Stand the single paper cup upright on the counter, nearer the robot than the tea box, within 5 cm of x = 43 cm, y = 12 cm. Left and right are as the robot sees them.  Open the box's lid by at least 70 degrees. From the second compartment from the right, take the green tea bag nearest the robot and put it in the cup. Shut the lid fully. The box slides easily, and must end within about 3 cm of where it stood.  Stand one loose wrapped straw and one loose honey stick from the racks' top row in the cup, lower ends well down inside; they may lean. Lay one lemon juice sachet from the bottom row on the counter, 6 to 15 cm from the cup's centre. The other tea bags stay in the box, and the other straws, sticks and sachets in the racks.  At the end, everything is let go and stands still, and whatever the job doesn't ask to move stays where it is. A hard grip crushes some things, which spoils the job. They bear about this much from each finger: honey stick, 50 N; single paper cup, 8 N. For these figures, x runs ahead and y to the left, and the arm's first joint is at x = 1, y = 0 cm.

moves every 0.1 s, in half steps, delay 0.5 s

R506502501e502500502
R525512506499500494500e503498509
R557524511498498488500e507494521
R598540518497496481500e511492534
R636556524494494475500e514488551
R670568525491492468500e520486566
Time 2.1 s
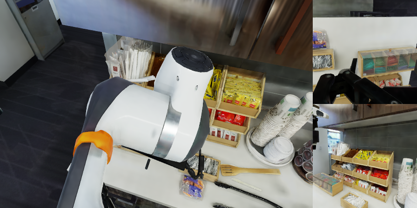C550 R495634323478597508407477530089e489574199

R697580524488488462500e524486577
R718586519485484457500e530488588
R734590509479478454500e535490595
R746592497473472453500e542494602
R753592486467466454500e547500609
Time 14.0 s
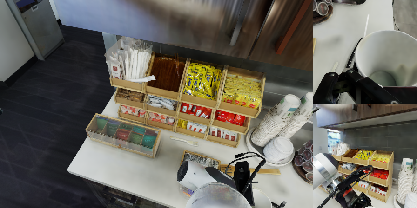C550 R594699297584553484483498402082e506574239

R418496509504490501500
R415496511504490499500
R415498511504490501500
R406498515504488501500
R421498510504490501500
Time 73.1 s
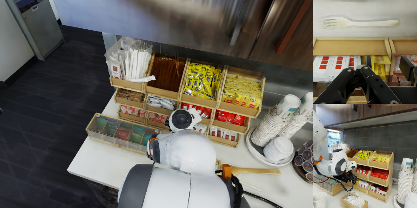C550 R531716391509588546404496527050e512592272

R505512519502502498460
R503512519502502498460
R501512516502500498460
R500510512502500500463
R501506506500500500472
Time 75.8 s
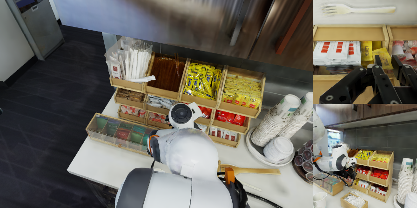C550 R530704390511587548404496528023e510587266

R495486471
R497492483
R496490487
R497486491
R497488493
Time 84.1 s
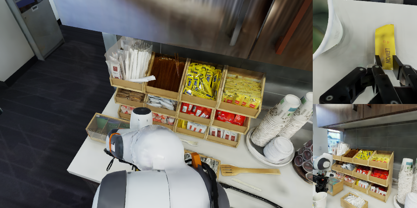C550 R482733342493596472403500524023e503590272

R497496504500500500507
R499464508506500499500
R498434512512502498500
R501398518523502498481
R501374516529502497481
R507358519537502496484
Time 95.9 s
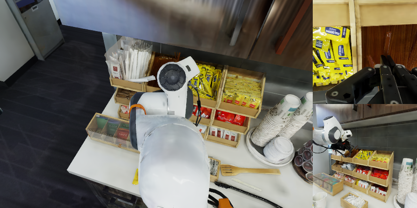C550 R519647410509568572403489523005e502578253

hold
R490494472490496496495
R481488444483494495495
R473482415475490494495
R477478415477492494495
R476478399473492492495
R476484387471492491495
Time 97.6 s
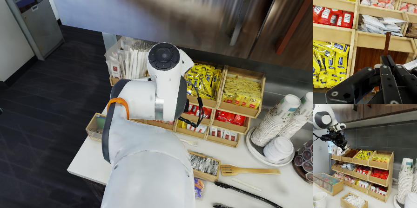C550 R511641387508585552401502511005e495572236

R501526405465490490495
R505526404463490488495
R508528398460488485495
R510522412466490486495
R511520409464488484495
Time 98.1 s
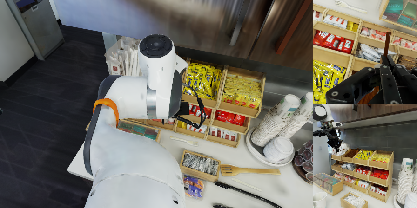C550 R507643368508595531400509499005e492571229

R512522403462486484495
R512516415468490485495
R510518411464490484495
R512522403460488483495
R513518417466490484495
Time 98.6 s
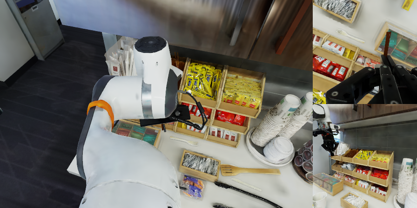C550 R506650355511599511401512488005e491571228

R512524415464488484495
R515528409460486481495
R514522423466490484495
R514528423464488482495
R515530421460486481495
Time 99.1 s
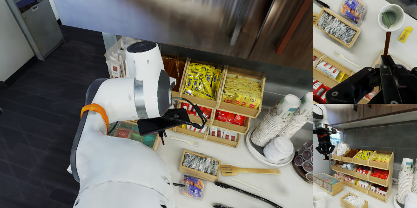C550 R505654341517598490404514476005e491571228

R517538418453484480495
R515544421449482480495
R517548432449482478495
R517550442449482478495
R519532460462488482495
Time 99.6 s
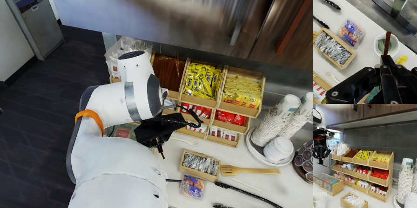C550 R505660329524593472408513464005e491572231

R517526470466488482495
R518516477468488483495
R518512479468488483495
R516504486476492484495
R516502490480494487495
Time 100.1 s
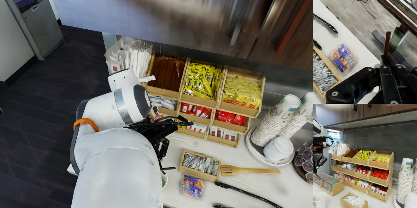C550 R505671317536579450414507449005e492573240

R518498491482494487495
R518496491484494485495
R516498490484494485495
R514498490484494485495
R514498490484494485495
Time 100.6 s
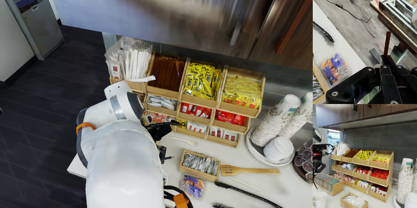C550 R505677314543568441418502442005e494576250

R515494492486496486495
R517488497490498486495
R516482499494498487495
R516478501498498489495
R516478499498500489495
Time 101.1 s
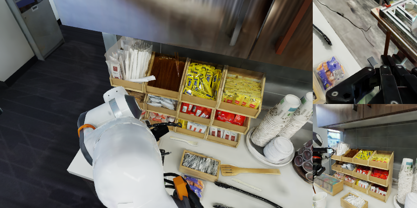C550 R505680312547561437421498439005e494579255

R514476498500500490495
R512482498500500490495
R508488499501500492495
R505494497
hold
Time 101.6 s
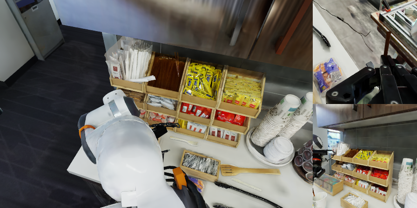C550 R506681312549558435421497438005e495580258

hold
hold
hold
hold
R496520501
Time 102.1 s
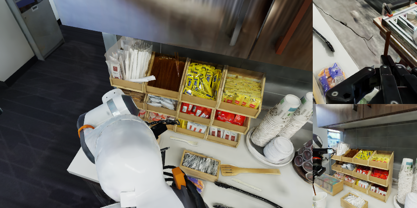C550 R507678312551556435422499438005e494580258

R489542504
R489566508
R488590514
R493600517
R495598517
R497582516
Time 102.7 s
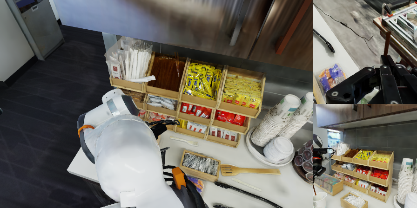C550 R507679312552555435421501438005e494581259

R496570514
R495558515
R494550515
R494544515
R494538515
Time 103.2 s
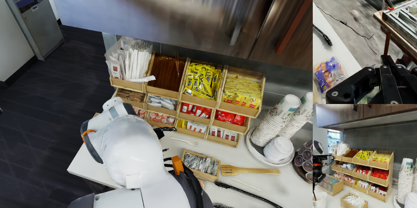C550 R506691312552555434421501438005e495584264

R495536515
R495536515
R495536517
R493538517
R494532515
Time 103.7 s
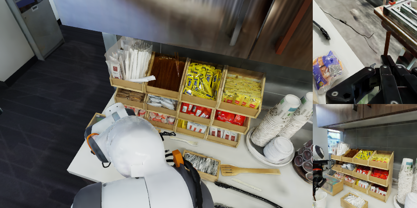C550 R506699313552554434421500438005e496587269

R494526515
R494522513
R496518514
R496518514
R496518514
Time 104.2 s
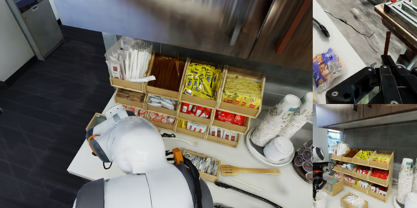C550 R506702313552554434421501438005e496588271

R496516512
R497512508
R497506504
hold
hold
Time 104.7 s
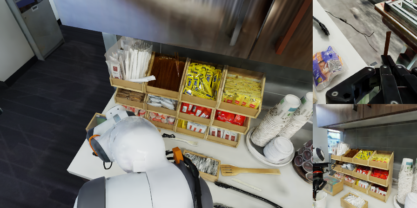C550 R505703314552555435421501438005e496589272

hold
hold
R500498498500500500515
R500496500500500500515
R500496500500500500514
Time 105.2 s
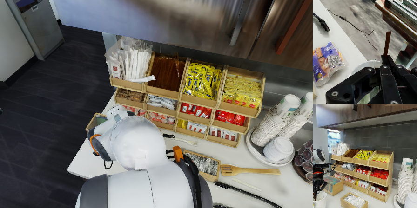C550 R505705315551556435421500438005e496590273

R500496500500500500505
R488470514502504502508
R475442528504506503508
R474418526511520508505
R473404516516532513500
R481404505521542518500
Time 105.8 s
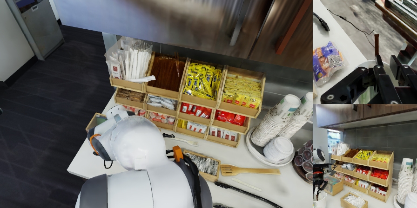C550 R505705315551556435421500438020e496590272

R488408498525546520500
R492418497527548521500
R492430501527548521500
R487444508529548521500
R484454512529548521500
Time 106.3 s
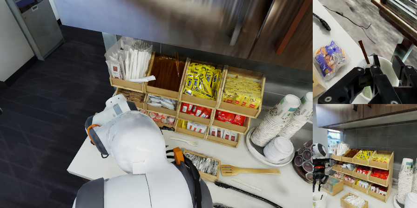C550 R501695321542564435415502447028e496587268

R483462516529548521500
R485466516529548519500
R485468516529548519500
R485468516531548519500
R485466516531548519500
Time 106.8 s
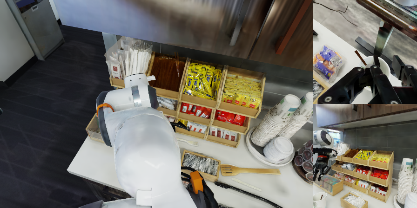C550 R500681324515578439404498474028e498580257

R485464518529548519500
R485464520529548519500
R486466524529548519500
R487466530529548519500
R486466534529548519500
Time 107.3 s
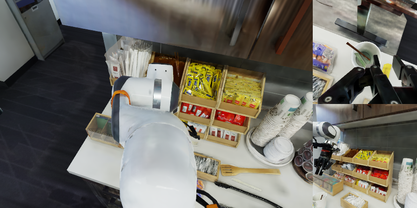C550 R499675330492588452401490498028e499576249

R487464541529548519500
R488464547529548519500
R489464553529548519500
R490464559527548519500
R492464565527548519500
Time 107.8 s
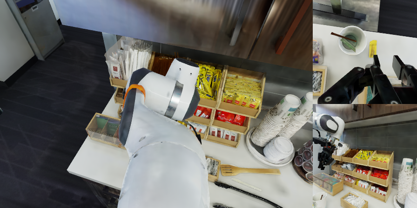C550 R497667338469592478407475526028e498573239

R493464572527548519500
R496476550518536513500
R496476552518534513500
R496474560520536515500
R494478550516530513500
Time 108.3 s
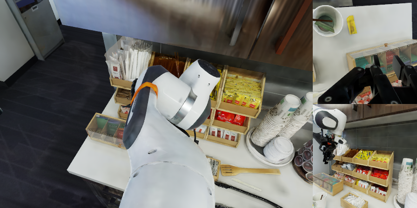C550 R495659351456590507421458544028e496572233

R491476555518532515500
R490474565520536515500
R489480553516530513500
R491480557516532513500
R492476565520534515500
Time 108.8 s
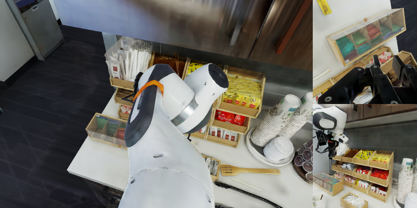C550 R495653363453584527434446553028e495571232

R493484556516530515500
R495486558516530515500
R496488560514530514500
R496488560514528512500
R495494544511520510500
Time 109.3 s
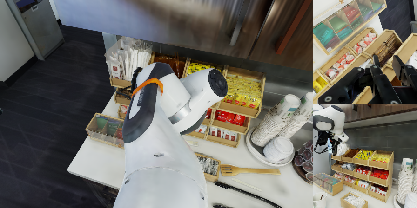C550 R495646376455575549451433556028e495572232

R493494541509518509500
R496494540509516509500
R498492540509516509500
R498496538507514509500
R499498534507512507500
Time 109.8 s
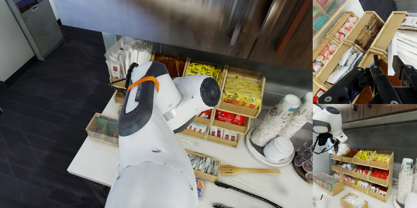C550 R494642386459566563465425556028e495572234

R497498532505510507500
R497498532505510505500
R497498530505510505500
R496500528505510505500
R497504522503506505500
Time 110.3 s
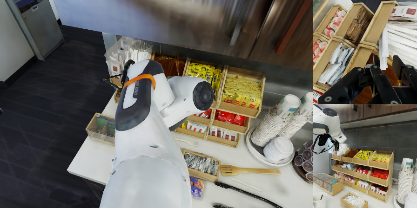C550 R494639391462561569472421555028e495572235

R497506516501504504500
R498506512
R500506512
R498506510
R498506510
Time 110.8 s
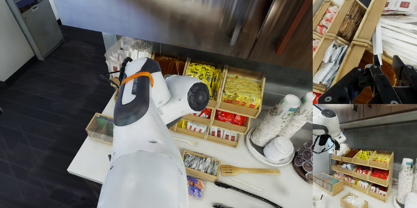C550 R494638394465558573477419554028e495572237

R499506506
R501502504
hold
R504498499
hold
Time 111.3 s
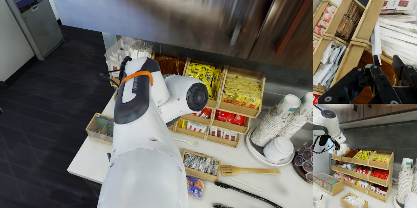C550 R494638395465558574479418554028e495573238

hold
hold
hold
hold
hold
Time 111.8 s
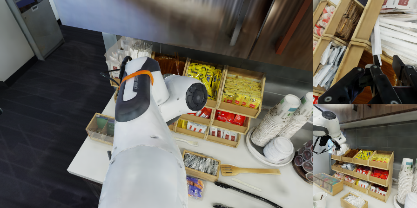C550 R494639396465558574479418554028e495573239

hold
hold
hold
hold
hold
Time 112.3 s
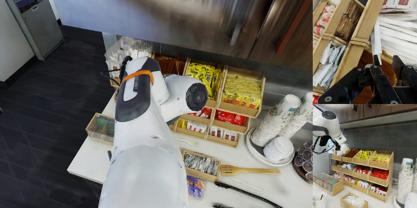C550 R494639396465558574479418554028e495573240

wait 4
R489518518
R478534539
R471548556
R472556572
R475552577
R480544576
R485536568
R486528563
R492518549
R496510538
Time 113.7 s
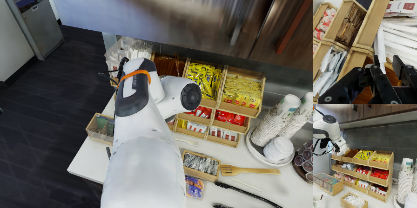C550 R489645401464558573478419554028e496575245

R498506528
R498502522
R497504518502502498472
R498504512502502498472
R501504506500500500476
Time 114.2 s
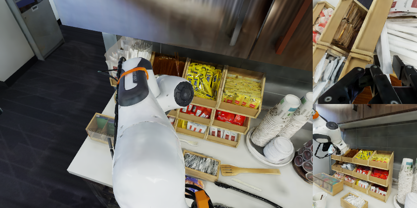C550 R487650407464558573479419554028e498578253

R504502503500500500485
R504500499500500500494
R503498496500500500495
R503500496500500500495
R501500496500500500495
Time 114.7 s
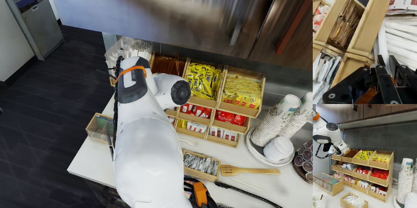C550 R487650411465557574479418553006e498579255

R501500496
R501500496
R501500496
R501500496
hold
hold
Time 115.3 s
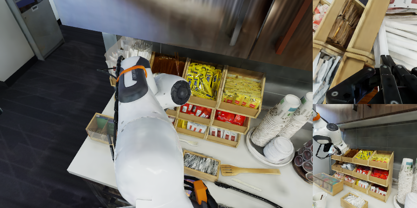C550 R487650411465557574479418553005e498579256

R516488488
R530478478
R544468469
R549464461
R549454445
R547446435
R547438422
R544434416496496499495
R526454429494496501495
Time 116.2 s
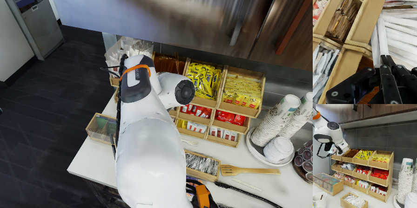C550 R493647410467556576479417553005e498578253

R509478447492496501495
R496500465492498501495
R491514478492498501495
R490516484492498501495
R492514487492498501495
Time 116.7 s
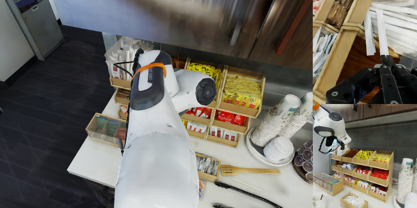C550 R503634401466555577479416550005e498574244

R493506491494498501495
R495502493
R499498496
R501498496
hold
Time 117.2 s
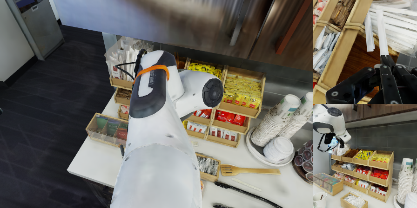C550 R503634398466556575478417552005e497573239

hold
hold
hold
hold
R494504473497496493495
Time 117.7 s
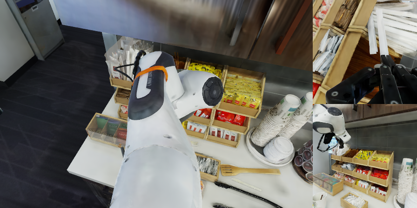C550 R502634397465557574479418553005e497573239

R489510444494492485495
R483512418493488481495
R482514400492486476495
R483516392490486472495
R487518395490486472495
R492522397489484470495
R496528398489482468495
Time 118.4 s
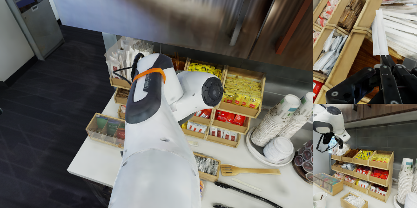C550 R501636392466561571472421554005e495572235

R499522419492486474495
R501526419490484472495
R503530417489482468495
R504522436492486474495
R503522434493484470495
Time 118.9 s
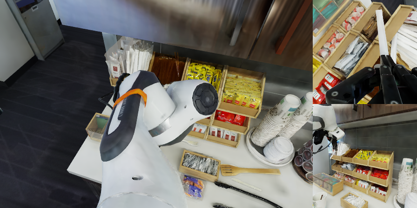C550 R499640374471572563453432556005e490571222

R504524428491480468495
R505530418488476462495
R506532412488476460495
R504520436493482470495
R505520434493480468495
